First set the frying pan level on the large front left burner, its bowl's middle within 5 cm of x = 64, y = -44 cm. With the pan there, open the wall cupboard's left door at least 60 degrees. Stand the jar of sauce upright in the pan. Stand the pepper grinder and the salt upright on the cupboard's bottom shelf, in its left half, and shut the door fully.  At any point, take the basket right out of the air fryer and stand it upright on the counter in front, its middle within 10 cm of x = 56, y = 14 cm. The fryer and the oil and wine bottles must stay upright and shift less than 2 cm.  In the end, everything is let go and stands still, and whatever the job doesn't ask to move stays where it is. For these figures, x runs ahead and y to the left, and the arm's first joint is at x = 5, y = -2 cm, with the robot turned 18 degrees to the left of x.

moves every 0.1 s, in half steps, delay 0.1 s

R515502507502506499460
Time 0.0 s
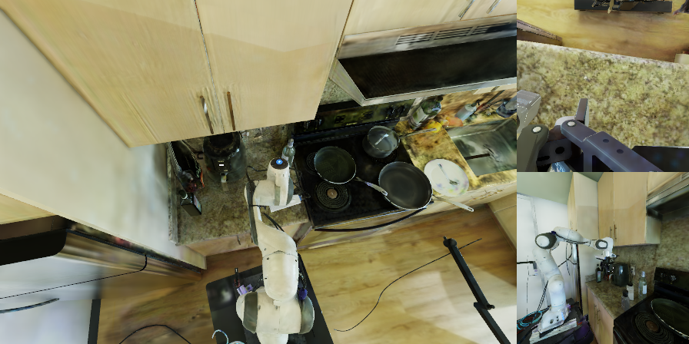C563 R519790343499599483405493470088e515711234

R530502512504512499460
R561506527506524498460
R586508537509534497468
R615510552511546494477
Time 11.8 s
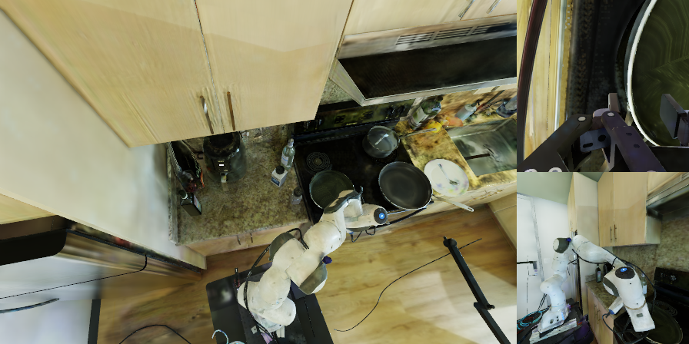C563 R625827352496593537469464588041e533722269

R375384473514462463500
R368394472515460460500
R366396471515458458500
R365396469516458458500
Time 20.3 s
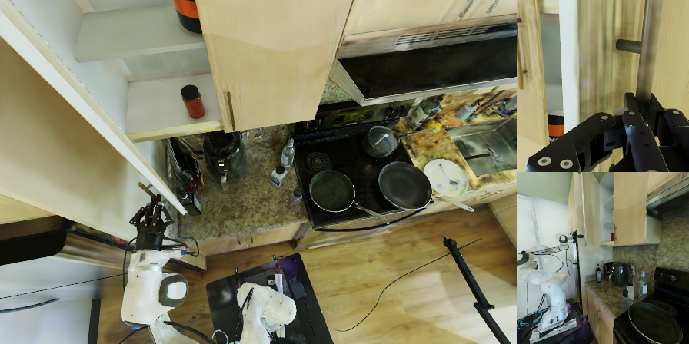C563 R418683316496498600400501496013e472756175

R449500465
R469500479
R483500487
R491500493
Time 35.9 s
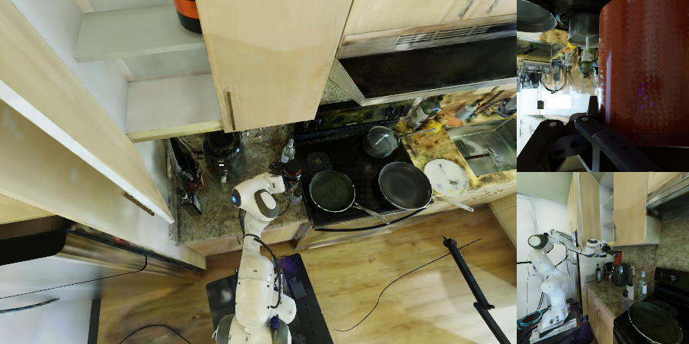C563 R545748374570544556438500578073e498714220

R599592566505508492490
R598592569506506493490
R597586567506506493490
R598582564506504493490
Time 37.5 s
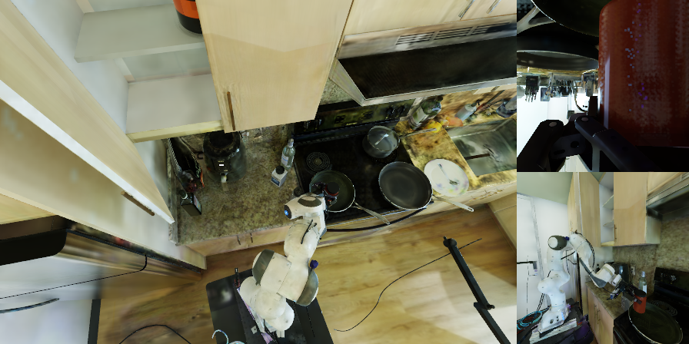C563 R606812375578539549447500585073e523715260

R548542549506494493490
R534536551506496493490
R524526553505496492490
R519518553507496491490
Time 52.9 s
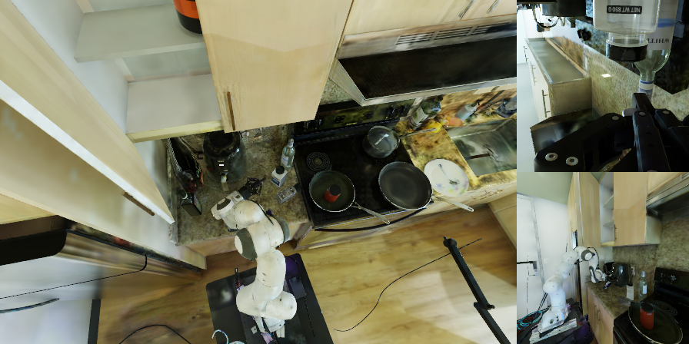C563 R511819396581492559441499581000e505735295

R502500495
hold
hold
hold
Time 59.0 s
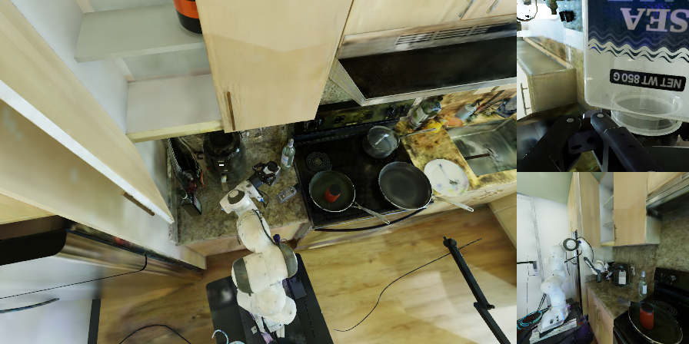C563 R522783399574496567432499574055e505716263

R446320416504486492490
R439316420506484493490
R436312423506482493490
R430310432506480493490
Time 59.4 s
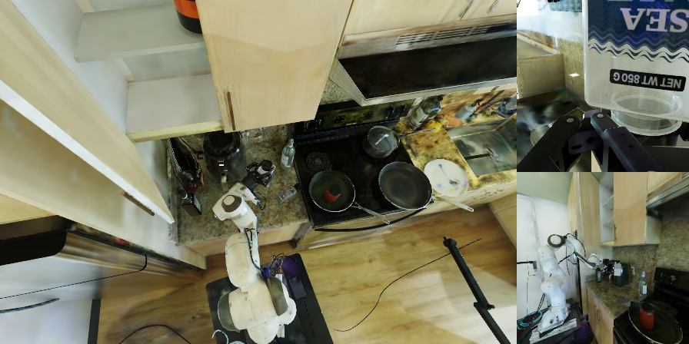C563 R513761389567496574426500568055e497712237

R428310437507478495490
R424312445505476496490
R421316452505476496490
R415316465505474496490
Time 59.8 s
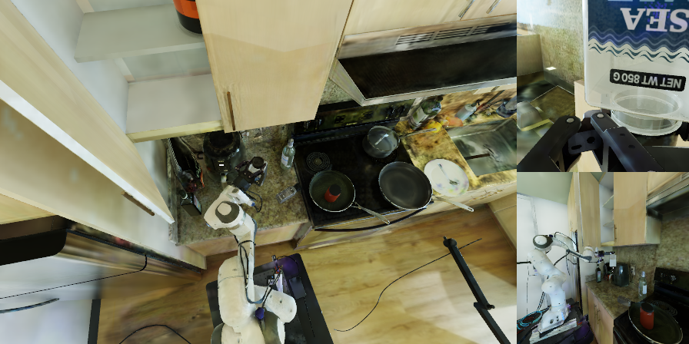C563 R502736380557495582418500557055e494715216

R411316477504472499490
R407318490504470499490
R406318498504470499490
R405320507502468499490
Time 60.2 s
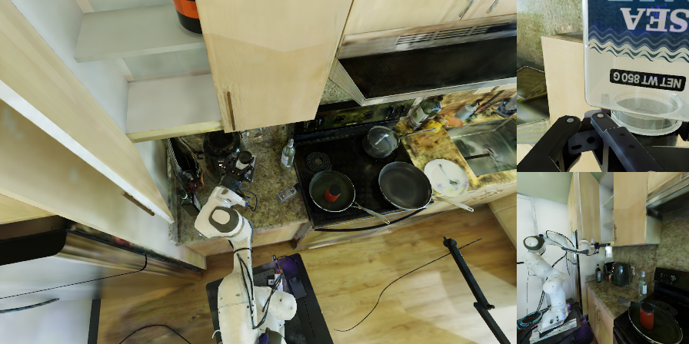C563 R488712374544493590410499544055e496718206

R401324515502466499490
R399324522501466497490
R396328530499464498490
R393332539499464498490
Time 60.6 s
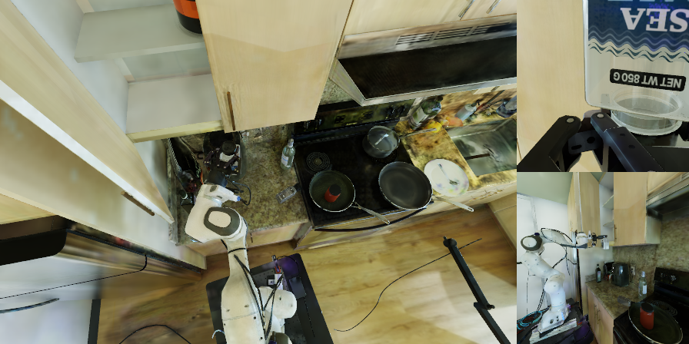C563 R474688371527492596404499527055e501718206

R391334546500462500490
R385344559500462500490
R380354568498460501490
R375374582497458499490
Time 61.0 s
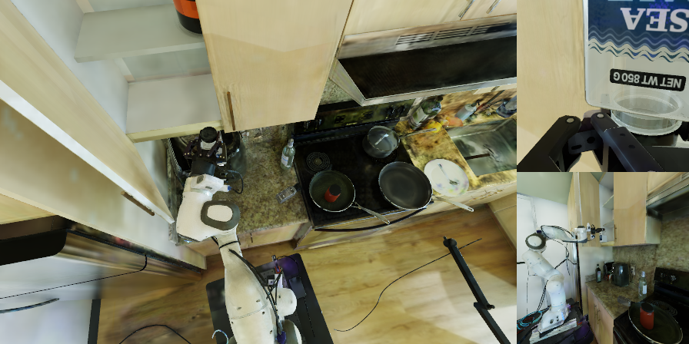C563 R459666370508492599400499508055e506715214

R368390593499456498490
R367420608499458498490
R367442619500458500490
R374466621500462500490
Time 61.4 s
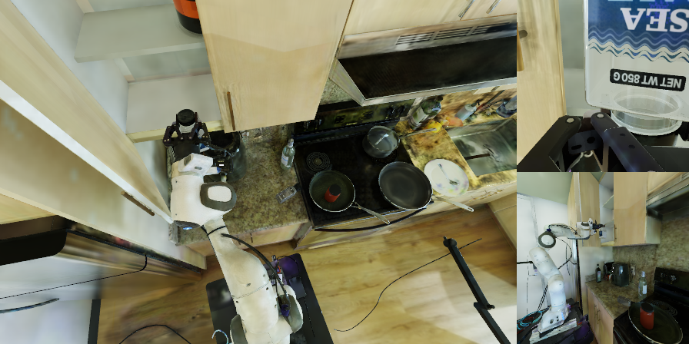C563 R442652377486493599401500486055e507712230

R381480618502464499490
R394488611503470501490
R406492603503474501490
R413496600503478501490
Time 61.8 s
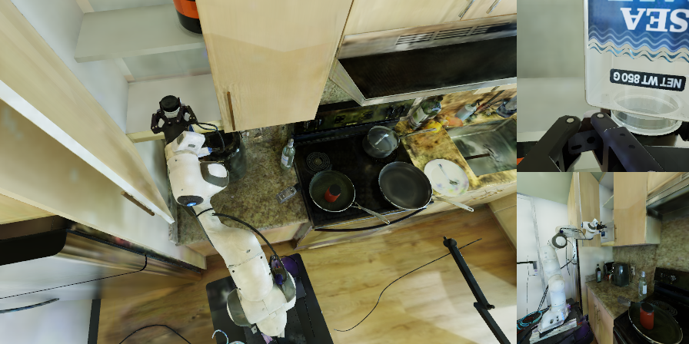C563 R428651389469494595405500468055e503712247

R420502600503482501490
R427508597503486501490
R433512597503490503490
R444514591503494503490
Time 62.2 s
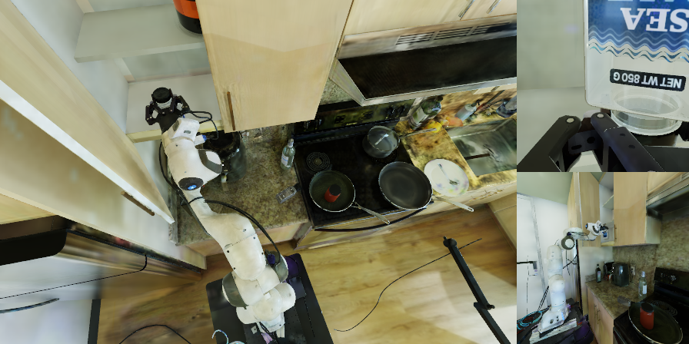C563 R419653399461494592408501461055e498715260

R451514586501496504490
R457514580
R459514575
R462518571
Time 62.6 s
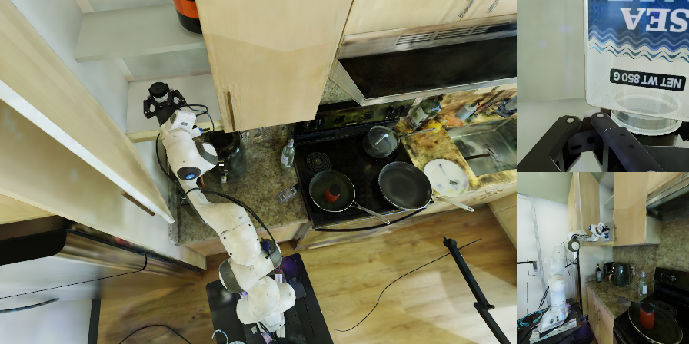C563 R414656407459493591409501459055e494719270

R466520570
R471526560
R478530551
R483528540
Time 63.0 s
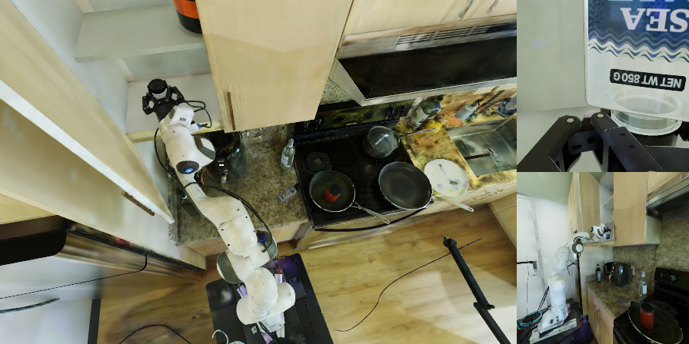C563 R410658413458493591409500458055e491723277

R488522530
R490518525
R491518522
R491518522
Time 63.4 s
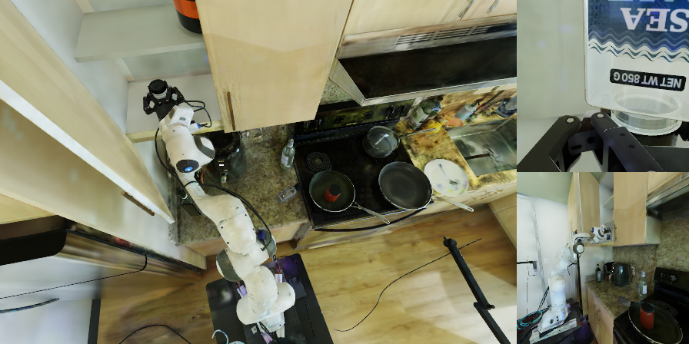C563 R410660415458493591409501458055e491724278

R491518522
R491518521
R491516521
R491516521
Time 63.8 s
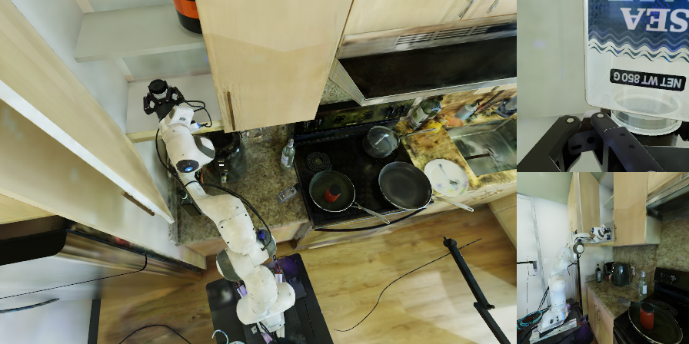C563 R410660415459493591409502459055e491724278

R490514519
R493506515
R497498510
R498498505
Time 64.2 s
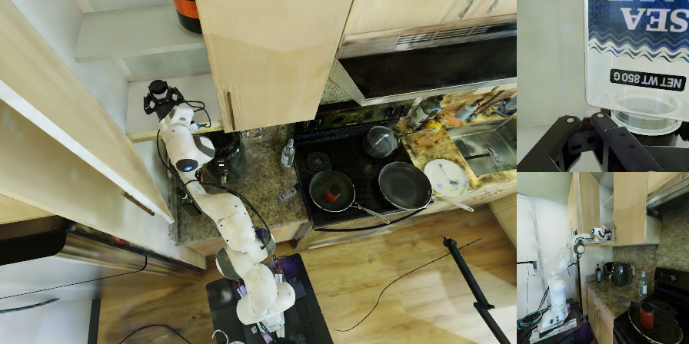C563 R409663417459493591409500459055e490725280

hold
hold
hold
hold
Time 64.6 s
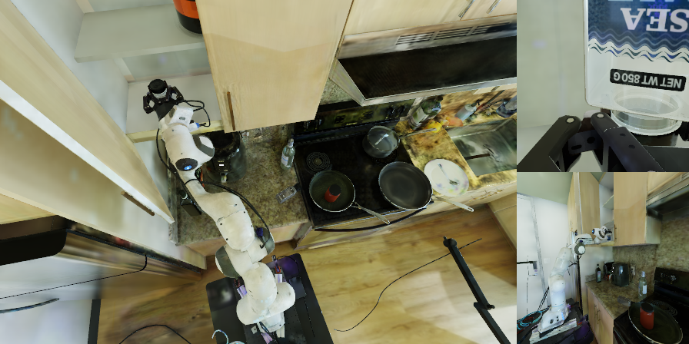C563 R408662418459492591409500458055e489726281

hold
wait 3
R502502499500500500534
R502500499500500500534
R502500499500500500534
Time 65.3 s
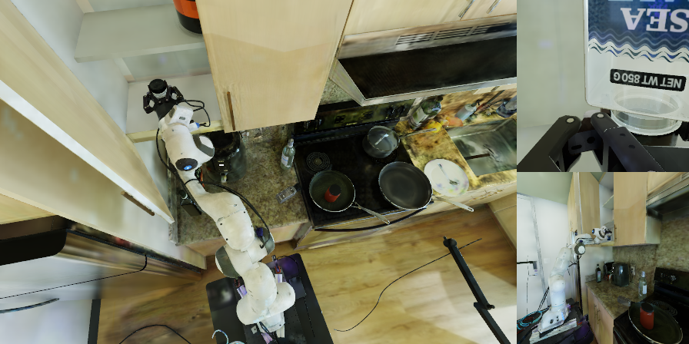C563 R408662418459492591409499459058e489726281

R500506500499500498526
R501518497497500497518
R505522490497500497509
R510520475
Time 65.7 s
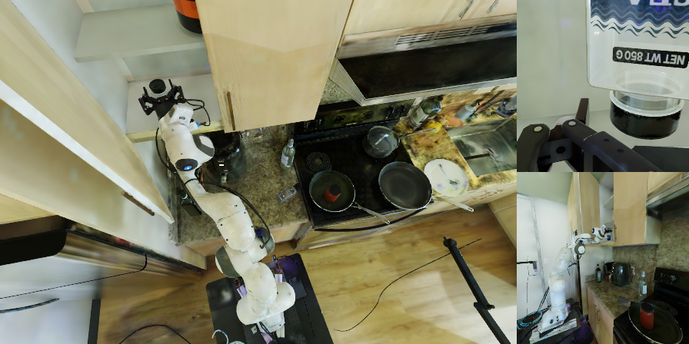C563 R409660417459491591409500459088e490726281

R518516461
R525514446
R530516438
R537520427
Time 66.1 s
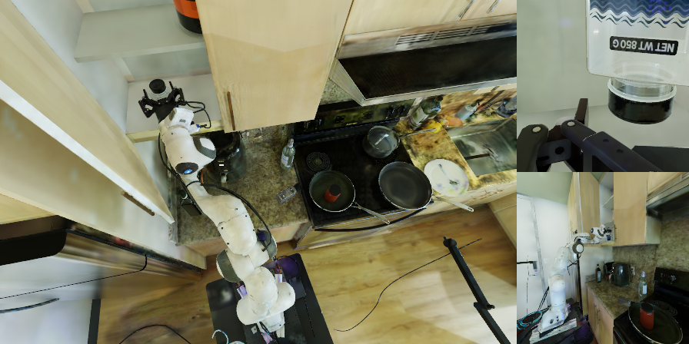C563 R410658413459490591409500459088e492723276

R544526418493500498500
R560530401490504497500
R575534385487508494500
R597546369483514494500
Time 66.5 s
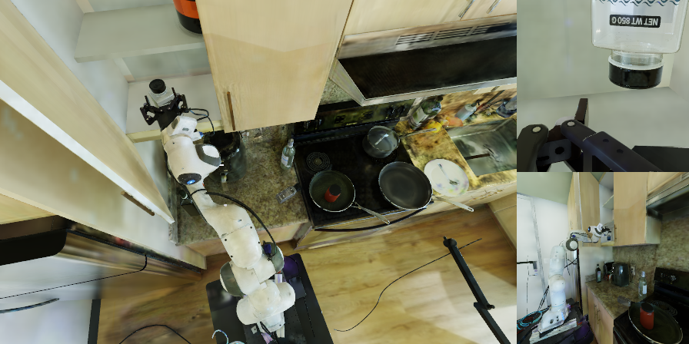C563 R416656402460491591408499460088e497717263

R611558357478520493500
R629592370466530493500
R641622384457536494500
R643652413450538497500
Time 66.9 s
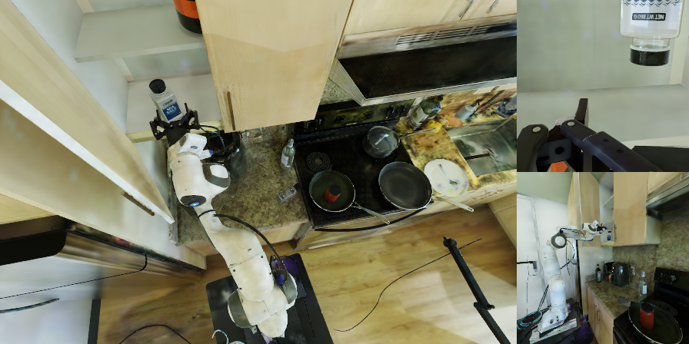C563 R431658386470499595405497470088e505711242

R637670439447538500500
R629680457446538503500
R621680468444538504500
R614674473444538505500
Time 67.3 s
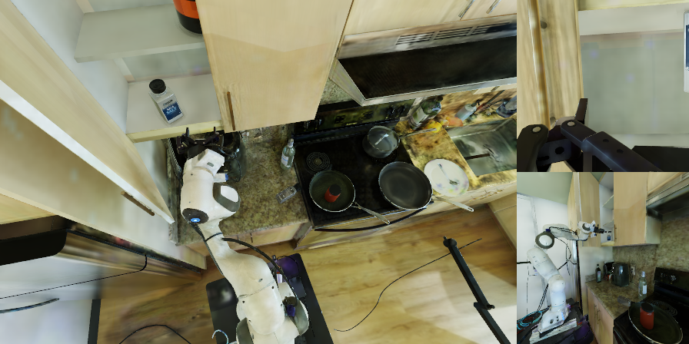C563 R453677378492523597400492494088e512712225

R612668474446536505500
R608664475447534507500
R607664478448534509500
R605664483449532512500
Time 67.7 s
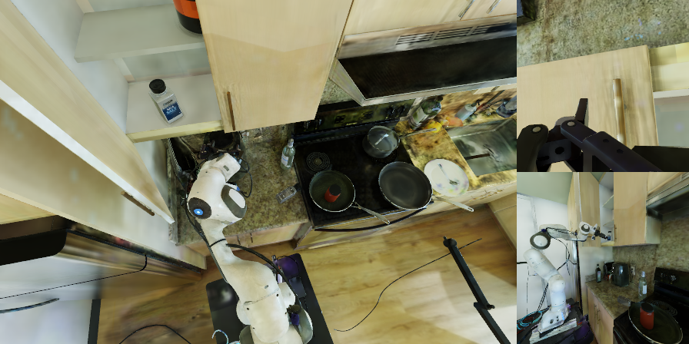C563 R473699376511548587402490518088e514713220

R600666487450532514500
R597666490449530517500
R592668496449528519500
R586668502450526521500
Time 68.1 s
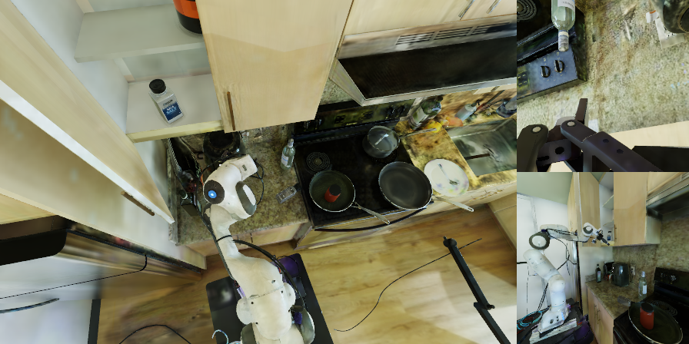C563 R491721374522568570408490538088e515713221

R582670508451524522500
R579670512452524526500
R575670513453522528500
R574670515453520530500
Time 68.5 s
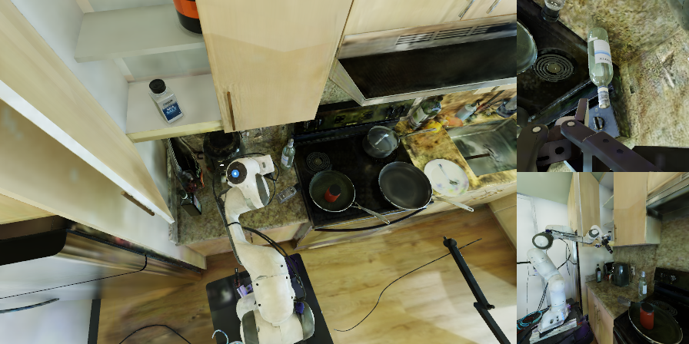C563 R506744375522585548417490555088e515712228

R572668516453518530500
R569668519454516532500
R568666524457516533500
R566662529457514535500
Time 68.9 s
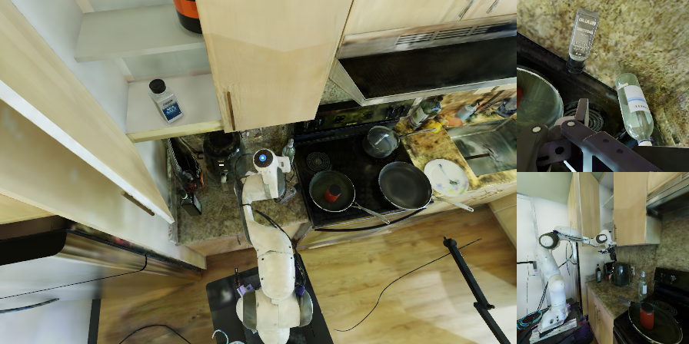C563 R520769377513596526427491568088e514711239

R566660533458514537500
R565660538459514539500
R565660542461514538500
R563658545463514537500
